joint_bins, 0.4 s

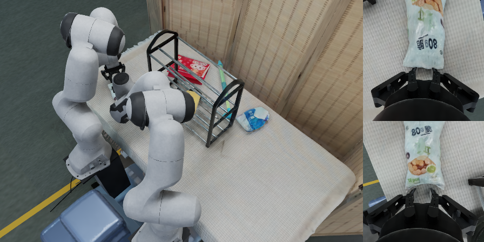R joints 38 38 26 -115 -37 157 -24, 262 330 23, 7 17 -98, 94 -35 1, 40. L joints -1 24 39 -139 -37 147 134, 344 546 20, -4 -11 -99, -94 35 0, 40. Camera -145 -490 1299, 37 38 -85, 72 -70 0

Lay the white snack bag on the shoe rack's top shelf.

89 102 161 109 146 114 89 120 90 73 169 110 195 116 56 121
